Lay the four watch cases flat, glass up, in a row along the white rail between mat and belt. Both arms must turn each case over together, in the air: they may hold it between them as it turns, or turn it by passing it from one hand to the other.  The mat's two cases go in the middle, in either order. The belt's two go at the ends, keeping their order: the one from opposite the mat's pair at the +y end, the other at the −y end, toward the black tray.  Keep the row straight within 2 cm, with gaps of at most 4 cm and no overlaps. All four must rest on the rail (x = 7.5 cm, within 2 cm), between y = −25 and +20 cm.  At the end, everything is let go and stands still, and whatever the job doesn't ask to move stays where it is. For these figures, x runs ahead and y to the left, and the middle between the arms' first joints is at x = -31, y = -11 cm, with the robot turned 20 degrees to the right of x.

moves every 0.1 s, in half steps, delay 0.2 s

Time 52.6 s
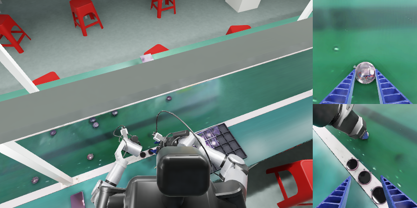C556 R490800372425564517537519591061e591740319 L447822384482587545593500538041e435756293

R514456516471516521500 L518438511511512475490
R515456514469518521500 L513434513516512471490
R518458515470518519500 L519436512517514469490
R515458514471516521500 L517436513519514468490
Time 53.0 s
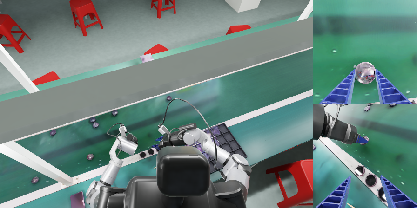C556 R493790374418556513542544580061e593739319 L452810385499586552594483530041e428755291

R515458514469516521500e501508491 L518436515519512468490
R515458514469518519500 L519438512519512470490
R509454514469518521500 L520436514522512471490
R509454514469516521500 L519438512524512471490
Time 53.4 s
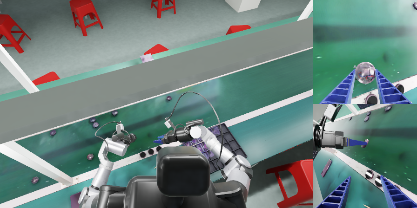C556 R496781377412546512543566562061e595739318 L457797388524575561589458516041e422753285

R512458515469516521500 L518438515524510471490
R508456516469516521500 L517440513524510473490
R505458515469516521500 L517440513527510474490
R500456517469516521500 L517442511527510474490
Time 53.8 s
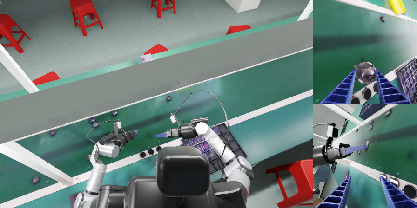C556 R497771380407535513537584541061e595739317 L464784391545556570578438499041e420752280

R498458518469516521500 L517442511528510476490
R490458520471518521500 L517442513528508476490
R486460522469518521500 L517442513528510476490
R476464521470516523500 L515446512531510479490
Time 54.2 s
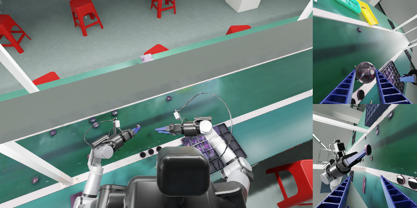C556 R497762384405524518527595517061e594740317 L469771393560531574564427478041e421753277

R471470525470516523500e469520496 L513448513531510481490
R464484523469516521500 L511456509531512481490
R459492523469518521500 L507458508531512481490
R458500519471516521500 L504468507523508486490
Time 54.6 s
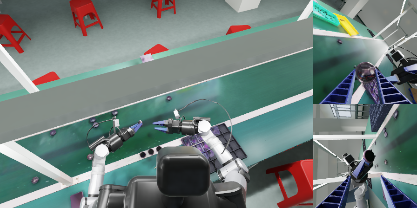C556 R490754389404512526510599490061e589744316 L473759394571501571549427452041e427756280

R458504514473514520500 L504470507518506490490
R467506514476512517500 L502482506509504495490
R470506510477510514500 L498494505
R476504510482508510500
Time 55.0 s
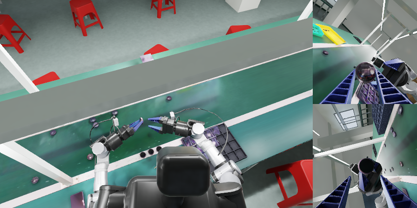C556 R483754392406505533497597474061e583747315 L475754395573489567542429443041e431757284

R477504508486508509500
R481504507490506508500
R482506502493502504500
R485506505
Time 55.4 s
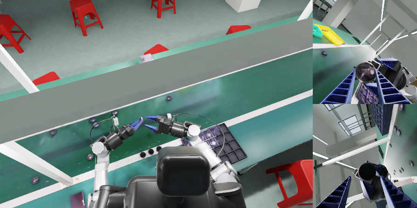C556 R479754394407503537488593465061e579748314 L474754395573489567542429443041e431757284

R486502507 Le488496496
R487502505 Le488496496
R489502504 L501504497
R491502503
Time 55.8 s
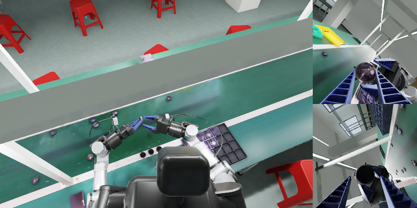C556 R476755395407503538488592464061e577748315 L474754396573489567542429443041e430757284

R489502504
R487504505e501492510
R488504502e504492511
R496506501
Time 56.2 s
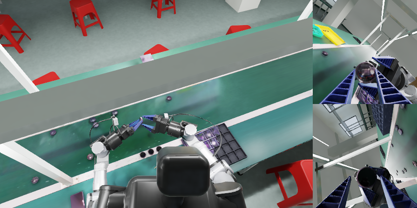C556 R474754396407502538487592464061e576748316 L474754395573489567542429443041e430757284

hold
hold
hold
hold
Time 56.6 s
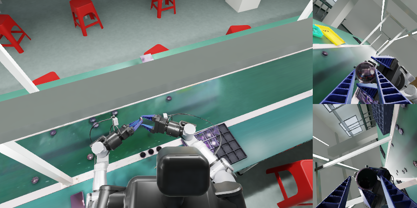C556 R474755396407502538488592464061e576747317 L474754395573489567542429443041e430757284

R500502500500500500469
R500502500500500500469
R500502500500500500481
R500500500500500500489
R500500500500500500489
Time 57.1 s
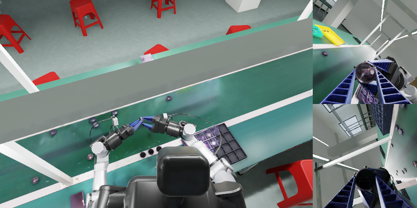C556 R474755396407503538488592464041e576747317 L474754395573489567542429443041e430757284

R500500500500500500489
L500500500500500500521
L500500500500500500521
R511508501 L490500495500500500516
R522516501504500499490 L479498488
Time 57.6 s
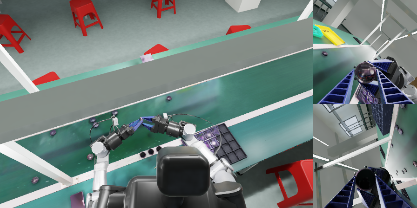C556 R474755396407503538488592464041e576747317 L474754395573489567542429443059e429757284

R513534487511496494490 L472496486
R497546473516490490490 L474494486
R486548465522486484490 L476494487
R486546465528484482490 L479492488
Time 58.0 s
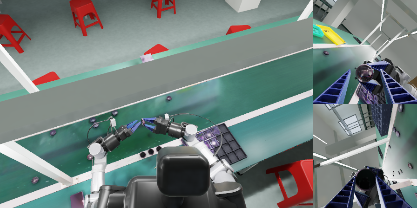C556 R475761393406504535493595471041e576748316 L470754393573489567542429443061e428756282

R481544462530482481490 L482492491
R481546464530482481490 L485490493
R481544462530482481490 L487490494
R481544462530482481490 L488488496
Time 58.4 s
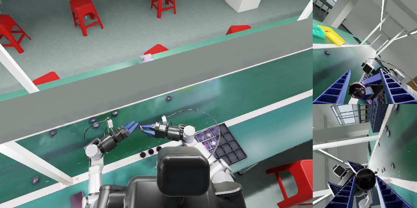C556 R473770386404510525509599492041e574748317 L466753391573490567542429443061e426756280

R478544461530482481490e498492511 L490488497
R478544461530482481490e500490513 L490488497
R483548463531482479490 L490488497
R483546463531482479490 L490486497
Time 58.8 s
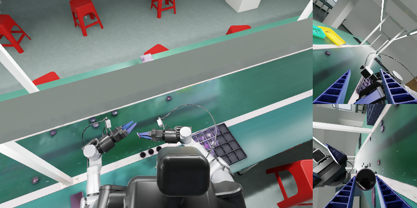C556 R468779379403519516521596516041e572747318 L465751390573490567542429443061e425755280

R482544466531482481490 L495490498
R481542464532482483490 L497494499
R479544463530482481490
R479542463530482481490
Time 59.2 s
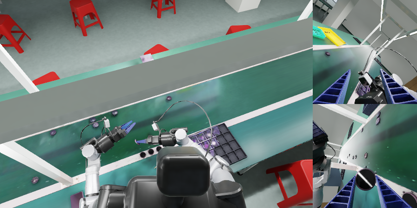C556 R466789372405530510531586541041e572746319 L464749390573490567542429443061e424755279

R479542463532482483490
R479542463532482483490
R479544463530480481490
R480542467530480481490
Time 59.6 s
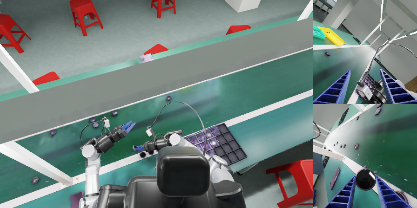C556 R462800364410543506536567565041e570746319 L464749390573489567542429443061e424755279

R484538472532482483490
R487534475532482483490
R488530479531482481490e495482523
R490526484531482481490e492478526
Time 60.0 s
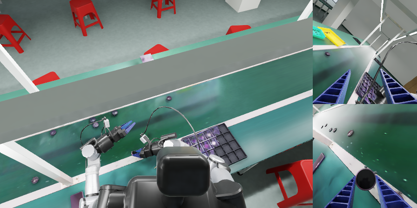C556 R459809360416554506535545582041e568744321 L463749390573489567542429443061e424755279

R496524489531480481490
R497522492530480481490
R496516495532480483490
R494512496532482483490
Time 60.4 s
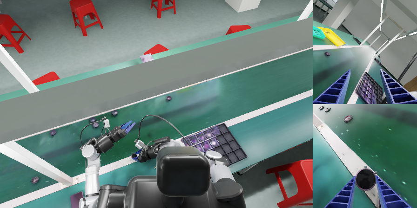C556 R459814359423563508529524593041e567742324 L463749390573489567542429443061e424755279

R496512493525484485490
R495510491519486487490
R498508494511492494490
R496506493504496499490
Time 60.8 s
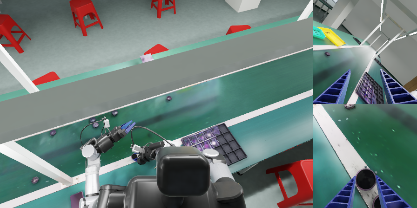C556 R459816359429569513521502598041e564740326 L463749390573489568542429443061e424755279

R499508496
R499510496e496494506
R499510496e494492506
R500510500
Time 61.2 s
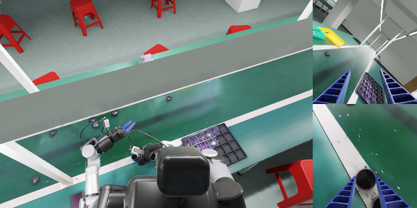C556 R459818358429569513519501598041e563740326 L463749390573489568542429443061e424755279

R500510500
R499504498
hold
hold
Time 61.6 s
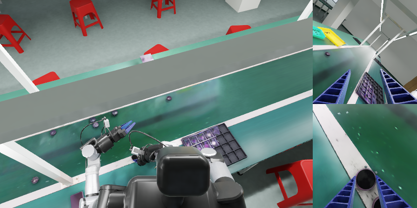C556 R459819358429569513519501598041e563740326 L463749390573489568542429443061e424755279

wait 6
R500500500502500499521
R500500500502500499521
R503484497500500500515
R508466497
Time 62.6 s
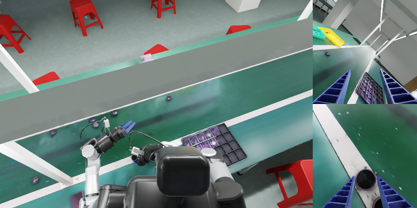C556 R459819358429569514519500598059e564739327 L463749390573489568542429443061e424755279

R522448503
R537440509
R551444512
R554446511
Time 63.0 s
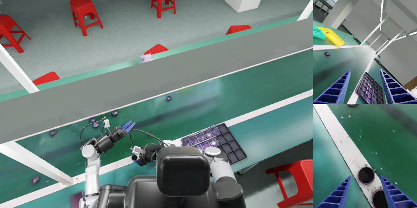C556 R464811358429570513519501598061e571737328 L463749390573489568542429443061e424755279

R559452511
R560452513
R553458512
R544464512
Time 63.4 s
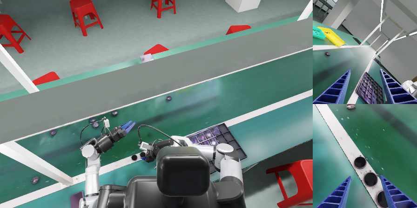C556 R476801360429569513519501598061e583732330 L463749390573489568542429443061e424755279

R523478507
R506492504
hold
hold
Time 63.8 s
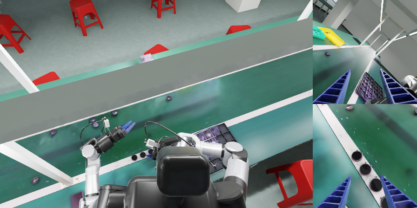C556 R482797362429569513519500598061e590728330 L463749390573489567542429443061e424755279

hold
hold
hold
hold
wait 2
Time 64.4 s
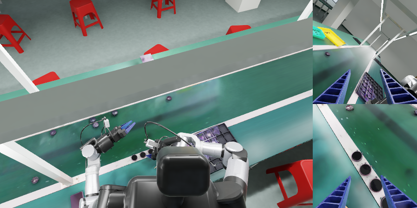C556 R482797362429569514519500598061e590728330 L463749390573489567542429443061e424755279

hold
hold
hold
hold
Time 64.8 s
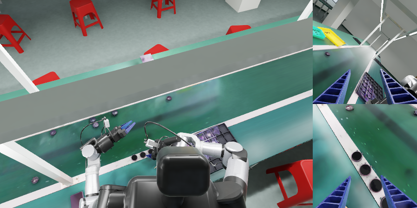C556 R482797362429569514519500598061e590728330 L463749390573489567542429443061e424755279

hold
hold
hold
hold
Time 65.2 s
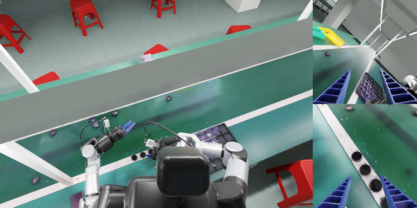C556 R482797362429569514519500598061e590728330 L463749390573489567542429443061e424755279

hold
hold
hold
hold
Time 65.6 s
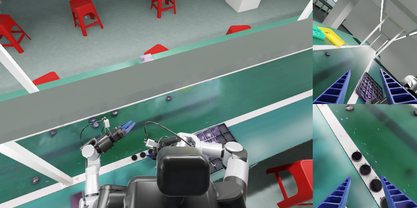C556 R482797362429569514519500598061e590728330 L463749390573489567542429443061e424755279

done
